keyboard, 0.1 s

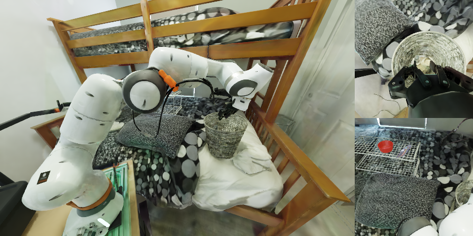R 285 346 605, -20 88 42, 92 2 38, 50. Camera 620, -2 48 88, 100 5 0

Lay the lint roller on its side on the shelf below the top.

> a3 f10 w3 x1
